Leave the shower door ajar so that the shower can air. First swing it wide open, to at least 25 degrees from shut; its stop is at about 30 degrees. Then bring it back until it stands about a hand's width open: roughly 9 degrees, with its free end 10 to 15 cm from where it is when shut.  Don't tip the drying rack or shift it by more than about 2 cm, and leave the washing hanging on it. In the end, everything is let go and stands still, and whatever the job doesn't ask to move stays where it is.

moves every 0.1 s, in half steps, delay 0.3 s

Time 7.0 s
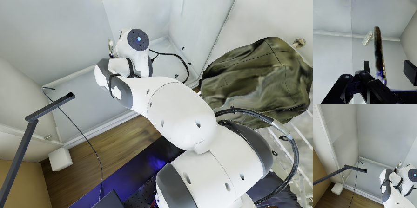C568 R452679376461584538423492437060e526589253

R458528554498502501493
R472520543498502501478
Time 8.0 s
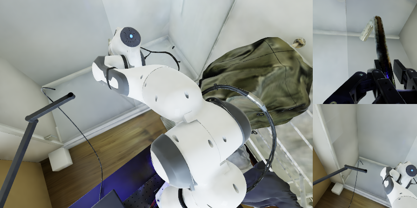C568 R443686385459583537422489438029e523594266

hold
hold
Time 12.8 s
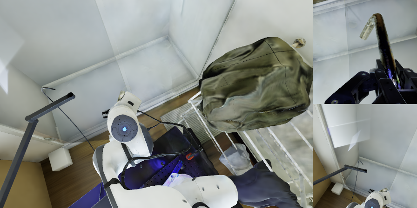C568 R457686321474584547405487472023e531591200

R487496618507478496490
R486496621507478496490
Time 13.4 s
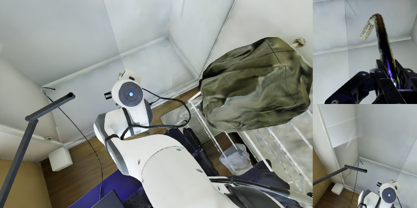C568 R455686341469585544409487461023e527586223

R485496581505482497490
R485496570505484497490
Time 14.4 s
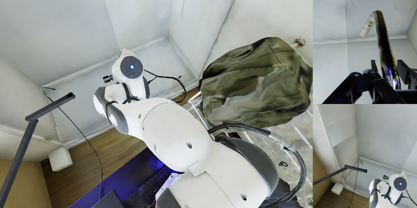C568 R451686361465583542413488451044e525587243

R506504499
R504504498
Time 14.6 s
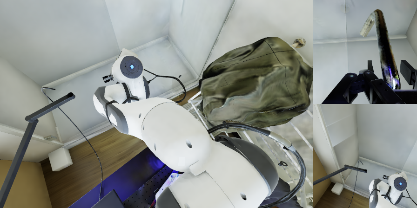C568 R451686361465583542414489451050e525587243

R501502497
R500500496
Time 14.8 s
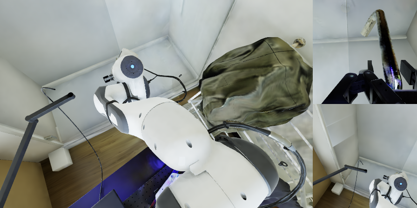C568 R451686361465583542414489450050e525587243

hold
hold
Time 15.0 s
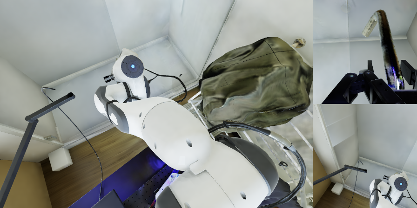C568 R452686361465584542414490450050e525587243

R511486481500500500540
R519472466500500500540
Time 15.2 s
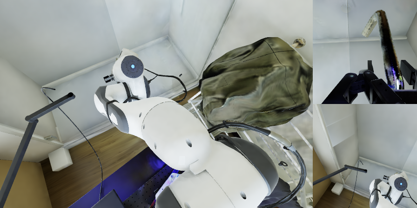C568 R452686361465584542414490450050e525587243

R538442437500500500538
R555416408502500499528
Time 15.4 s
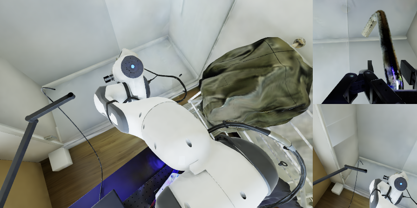C568 R451686361465584542414489450051e525587243

R567398388502502499520
R574390379504502498511
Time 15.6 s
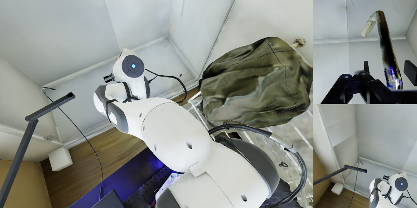C568 R452685360464584541414488450065e526586241

R561420403
R545454433
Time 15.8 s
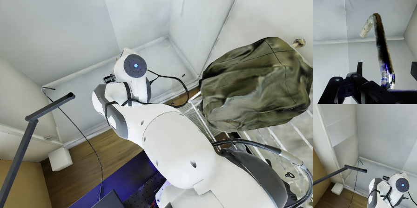C568 R454680356464584541415488449083e527586234

R531484460
R521502479
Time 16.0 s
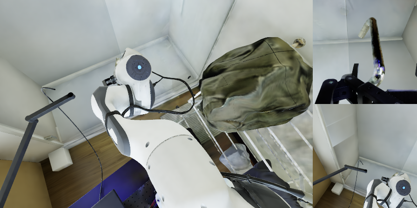C568 R458672349464584541415488449089e528586222

R514506488
R510504493
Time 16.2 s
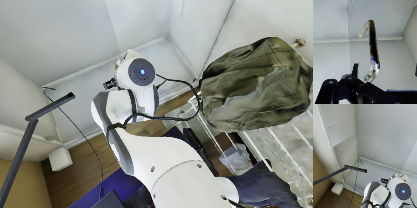C568 R460667344465583542415489449089e530587214

R505500493
R504498494
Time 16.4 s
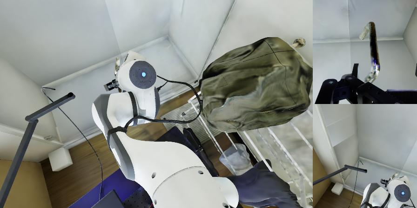C568 R461668343465584542414490449089e530587212

R502496495
R501496497
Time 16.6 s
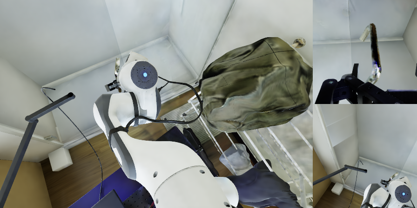C568 R462668343465584542414489450089e531587212

hold
hold
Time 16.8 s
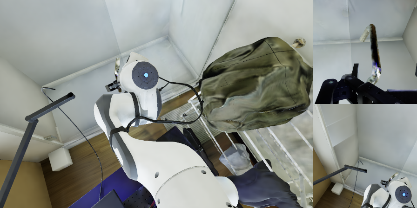C568 R462668342465584542414489450089e531587212

hold
hold
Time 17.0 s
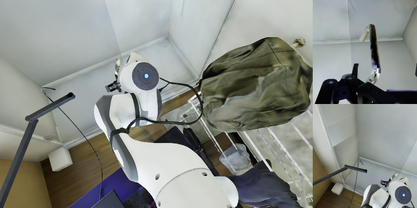C568 R462668342465584542414489450089e532587211

hold
hold
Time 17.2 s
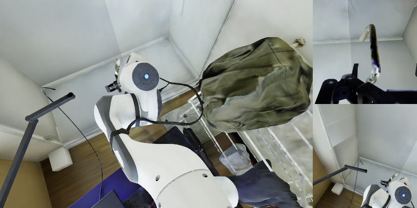C568 R463668342465583542414489450089e532587211

hold
hold
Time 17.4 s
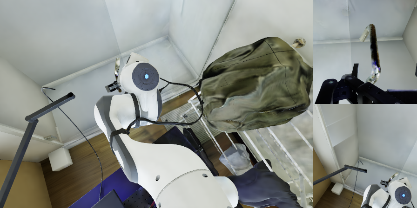C568 R463668342465583542414489450089e532587211

hold
hold
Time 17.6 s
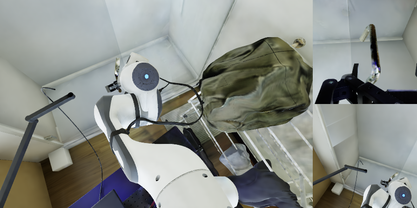C568 R463668342465583542414489450089e532587211

hold
hold
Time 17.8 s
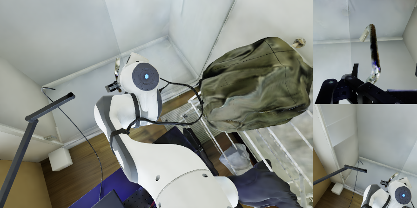C568 R463668342465583542414489450089e532587211

hold
hold
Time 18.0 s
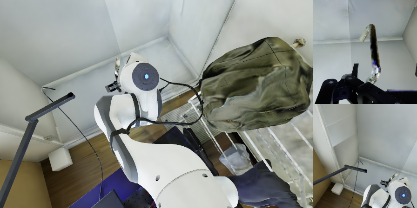C568 R463668342465583542414489450089e532587211

hold
hold
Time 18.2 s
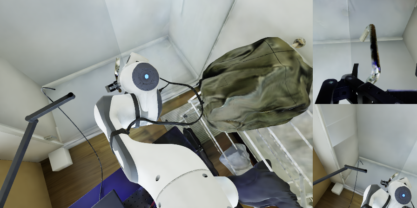C568 R463668342465583542414489450089e532587211

done
